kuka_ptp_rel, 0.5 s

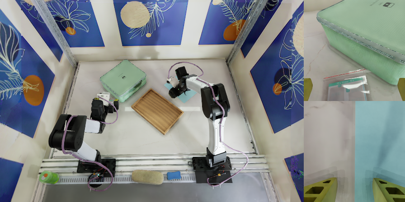R joints 17 124 87 -32 -9 -22, 456 -146 17, 28 25 -93, 64 -76 -2, 37. L joints -6 91 19 48 -3 4, 379 277 79, 91 -4 -41, -8 -99 -9, 93. Camera -152 -2 965, 50 1 -86, -2 -100 -2

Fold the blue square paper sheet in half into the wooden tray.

R: PTP_REL {A1 0.05, A2 -0.02, A3 -0.04, A4 0.05, A5 0.02, A6 0.04}
R: GRIP(35.7)
